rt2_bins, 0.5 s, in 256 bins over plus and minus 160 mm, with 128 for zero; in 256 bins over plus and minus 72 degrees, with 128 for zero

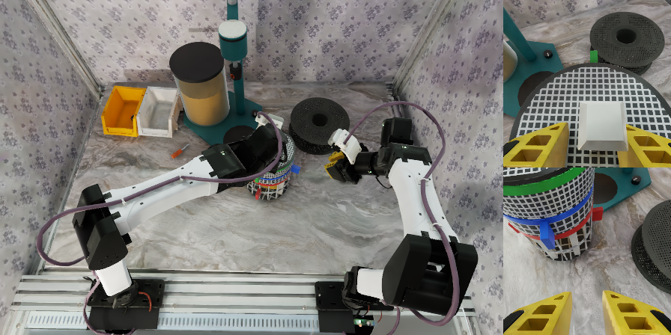R 314 -246 175, 39 62 -68, 85 -53 0, 22. L 341 -75 217, 72 -27 -64, -37 -93 -1, 34. Camera -84 -49 877, 48 2 -88, 1 -100 -2

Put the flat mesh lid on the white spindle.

0 133 162 162 154 109 134 128 114 132 150 129 130 122 123
